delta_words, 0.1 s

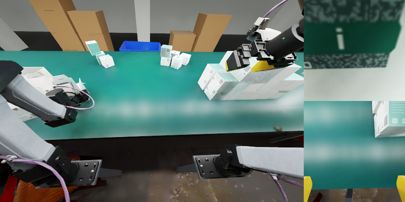R 342 157 300, -1 89 46, 100 0 2, 93. L -481 395 393, -43 22 88, 90 1 44, 81. Camera 466, 2 76 65, 100 -2 0

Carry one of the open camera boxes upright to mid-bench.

L right 30 up 37 away 3 cw 1 close 5
